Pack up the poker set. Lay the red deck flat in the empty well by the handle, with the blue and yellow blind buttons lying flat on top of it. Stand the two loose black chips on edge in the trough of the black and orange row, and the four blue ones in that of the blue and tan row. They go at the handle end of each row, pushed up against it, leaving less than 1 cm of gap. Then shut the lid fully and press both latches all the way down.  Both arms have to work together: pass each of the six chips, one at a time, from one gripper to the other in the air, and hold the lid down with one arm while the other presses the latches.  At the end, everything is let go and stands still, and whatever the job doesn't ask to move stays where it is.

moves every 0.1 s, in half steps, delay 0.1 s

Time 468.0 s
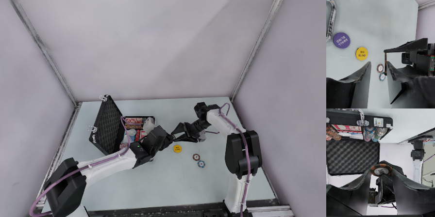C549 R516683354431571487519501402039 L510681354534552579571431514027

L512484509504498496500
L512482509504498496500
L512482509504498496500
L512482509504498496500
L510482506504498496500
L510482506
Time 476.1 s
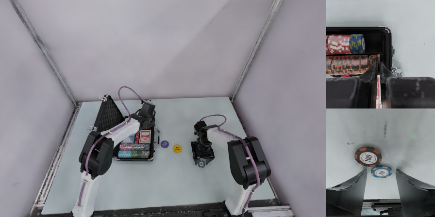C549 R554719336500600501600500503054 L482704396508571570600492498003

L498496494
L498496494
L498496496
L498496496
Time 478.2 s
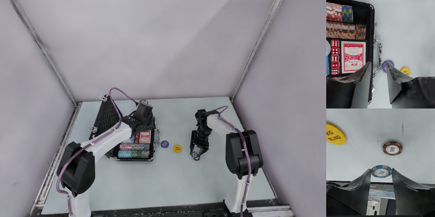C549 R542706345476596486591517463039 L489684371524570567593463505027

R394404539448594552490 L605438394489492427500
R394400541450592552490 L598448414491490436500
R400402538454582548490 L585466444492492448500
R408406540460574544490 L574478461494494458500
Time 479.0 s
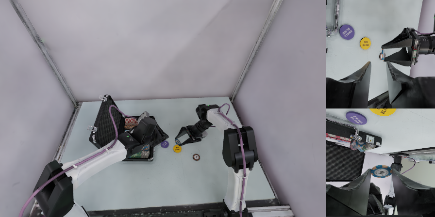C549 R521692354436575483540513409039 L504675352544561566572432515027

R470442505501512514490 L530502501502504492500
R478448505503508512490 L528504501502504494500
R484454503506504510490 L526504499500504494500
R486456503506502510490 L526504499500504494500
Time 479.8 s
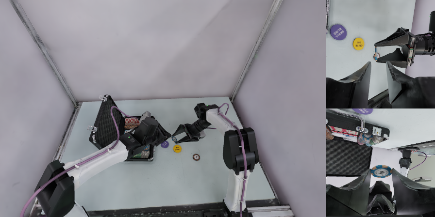C549 R518686354432572487534514407039 L508675353547558566569429514027

R494486504 L500506500
R498496504
R500500504
R500500504
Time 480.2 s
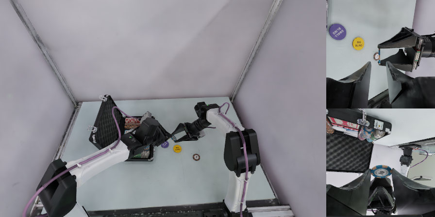C549 R517684354431571487533516407039 L508675353547559566569429514027

R500500504
R500500504
R500500504
hold
R502504502
R502506500
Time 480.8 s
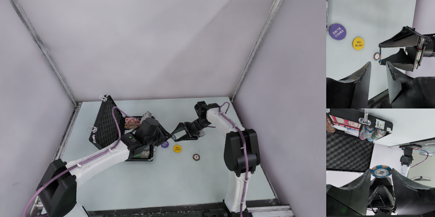C549 R517684355431571488533517407039 L508675353547559566569429514027

R502506500
R502506500 L502504502
R502506500 L508510504
R502506500 L518518509
R502506500 L527528513
R500506500 L531528513
R502506500 L531516513
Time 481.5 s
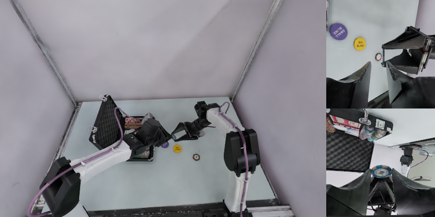C549 R517684355431571488533517407039 L510681353546561564570431515027

R500504500 L524496511
L516488511
L512484511
L510482510
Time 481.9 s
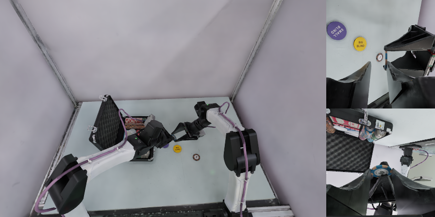C549 R517684355431571487533516407039 L511683353547561564570431515027

L510482510
L510482510
L510482510
L510482508
L506484506
L504490504
hold
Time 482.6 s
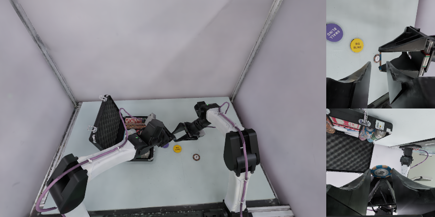C549 R517684355431571487533516407039 L513680354547559565569429514027

hold
hold
hold
hold
L498502500500500500473
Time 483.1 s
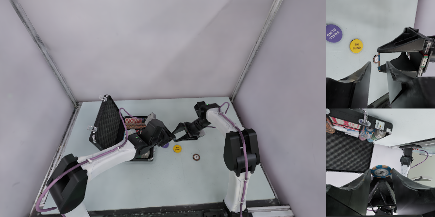C549 R517684355431571487533516407039 L513680355547559566569429514027

L498502500500500502473
L498502500500500502482
hold
hold
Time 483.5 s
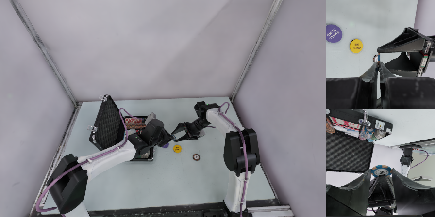C549 R517684355431571487533516407039 L513680355547559566569429514002

hold
R500500500500500500524
R500500500500500500524
R504498500500500500520 L496498498
R508498502 L494496496
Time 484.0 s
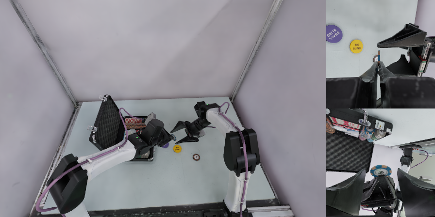C549 R517684355431571487533516407062 L513680355547559566569429514003

R518498503500500498500 L484494493498504506498
R528498503500500494500 L474492491496506510498
R546508498501502484500 L456494494491510524498
R564518495503506472500 L442496495487516533498
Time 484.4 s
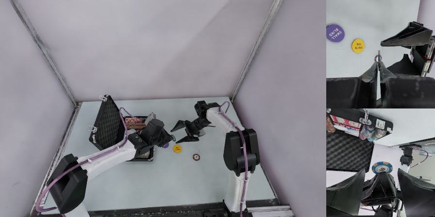C549 R517683355431572488534516407062 L512681354545561565572432514003

R585534486504510454492 L420508504478524553498
R599542476507512438492 L404532506469530569498
R610552461507514424494 L392570501460534582498
R618562453508518414500 L382602489454536592498
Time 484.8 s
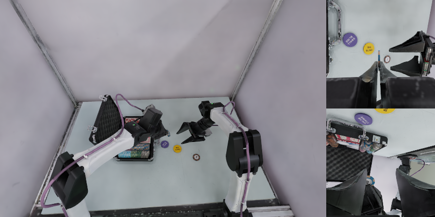C549 R528689354448585492533511406054 L503676361535573559587451510003

R618574455508520414500 L385610477452534586498
R614584461508520416500 L389598477457532576498
R599582474511518428500 L403576478467524557498
R585576484511514438500 L417558480476516543498
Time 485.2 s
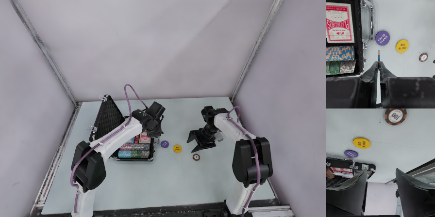C549 R542699346481598494528499404054 L492691362513591540599485502003

R566560493512510456500 L437540483485510527498
R552546500513508469500 L452530488489506518498
R540532502511506478500 L464522488492502510498
R530522503511504484500 L466522489490500510498
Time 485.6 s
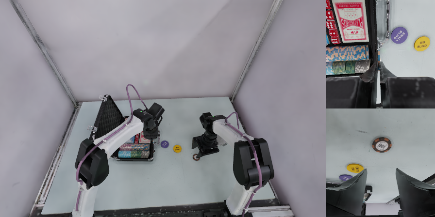C549 R548708344495600495525497403054 L488694361507592538600493497003

R524510503509504488500 L471522487490500508498
R522508501508502490500 L471522487490500508498
R522504497506502490500 L471522487490498508498
R522504495504502490500 L473522487490498508498
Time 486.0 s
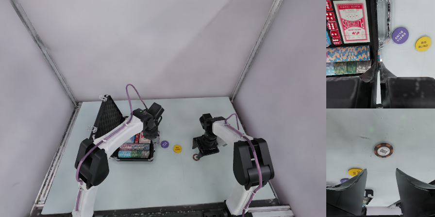C549 R548709345496600498525499403054 L488694361507592537600494497003

R520502495504502490500 L475520485492498508498
R520502495504502490500 L481516485492500506498
R518500495504502492500 L491510488494500504498
R514498499502502494500 L496500496
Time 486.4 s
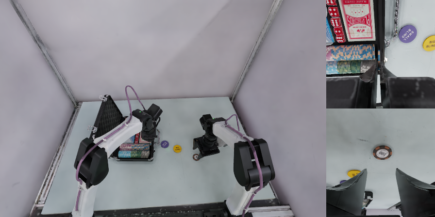C549 R550709344499600499525499403054 L484697360504594533600497498003

R508500500 L500496500
L502496502
L504496502
L504496502
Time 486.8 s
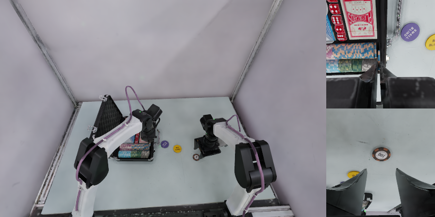C549 R551709344501600500525500403054 L484697359503594533600498498003

L504496502
L504496502
L504496502
L504496502
L504496502
R500522500 L504506502
R500540502 L504514502
R500556500 L504528502
R500564500 L502542500
R498552504 L500550500
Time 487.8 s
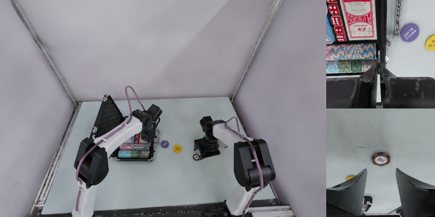C549 R551714344501600499524498403054 L484699359503594533600497498003

R498540508 L500546502
R498524508 L498530506
R498516504 L496522508
R498510500 L492516506
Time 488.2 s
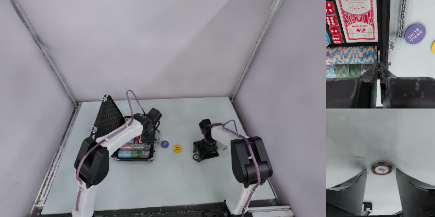C549 R551718345501600500524500403054 L483704359503595532600498498003

R498510498 L492510504
R498510496 L496508502
R498508496
R498506496
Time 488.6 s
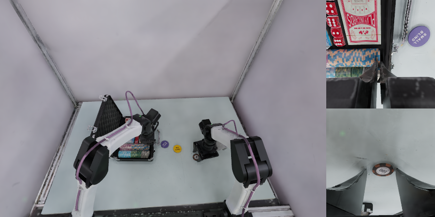C549 R551719345501600500524500403054 L482705359502595532600498499003

hold
hold
hold
L502494500
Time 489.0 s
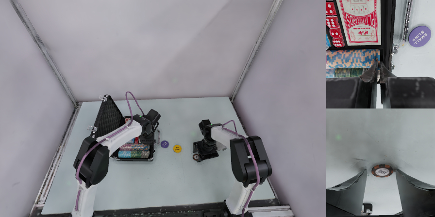C549 R551719345501600500524500403054 L482706359503595532600498498003

L500492500
L500492500
L500494500
L500494500
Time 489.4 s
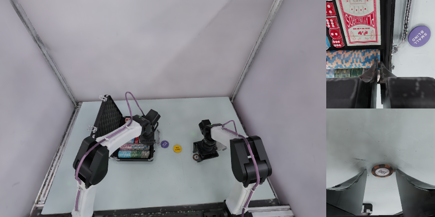C549 R551719345500600500524500403054 L482706359503594533600497498003

L500494500
L500494500
R500500500500500500473 L500494502502500500514
R500500500500500500473 L500496500502500500508
R502500498500500500481 L500498500502500500506
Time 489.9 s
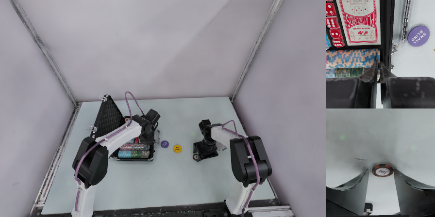C549 R551719345500600500524500403039 L482705359504594533600497498012

R502500500500500500490
R502496500500500500490 L500498500
R500492500500500500490 L500496500
R496480500500500502490 L502486500
R492470502500502506490 L502478500502498498500
R474448511497502518490 L510460498506494490500
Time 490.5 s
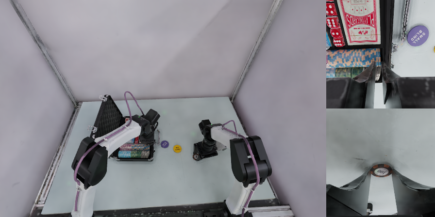C549 R550719344500600499524499403039 L482705359504594534600496498010

R459426518497502530490 L518444495511490484500
R432400533496502548490 L534424489519484471518
R414388534491504560490 L547418484526478459518
R395382529485502573490 L565414481534470445514
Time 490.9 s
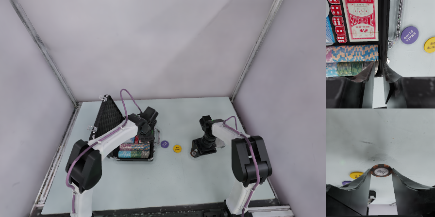C549 R544710349484599498523502403039 L482695358510590542599487503026

R379378525480502583490 L587406482543466432500
R377382519480502583490 L603408488547464426500
R381382515481502579490 L608408497551460422500
R397394510485504567490 L602420510547462430500
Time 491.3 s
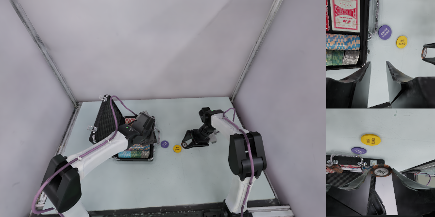C549 R529697353452587491521502402039 L492683352528575560590458511027

R410402508487502558490 L591432516543464438500
R430420501492502542490 L573446523532470449500
R446432502495502530490 L559458523528474459500
R466448503497502520490 L543470522519480471500
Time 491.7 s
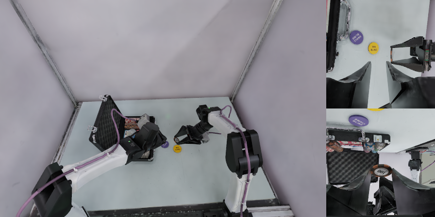C549 R520689354436575488519500402039 L503677352534557575576437513027

R476456505499500514490 L533482517513486481500
R480460505501500512490 L525492513509490486500
R484464505502500510490 L518502509504494492500
R484468501502500510490 L518508505502496496500
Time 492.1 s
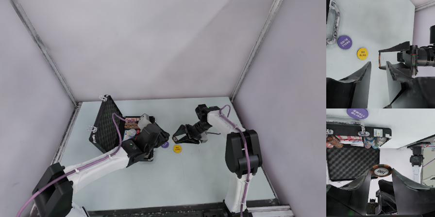C549 R519688354434574488519500402039 L505674354535550579571431513027

R484468501502500510490 L516512501
R486470501502498508490 L516512501
R490476502502498506490 L516514501
R494484502 L514514501
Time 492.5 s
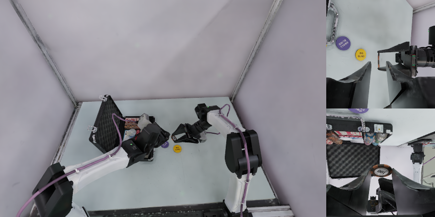C549 R517684355431572488519501402039 L506673354535549580570429513027

R500496498 L510514502
L504510504
hold
hold
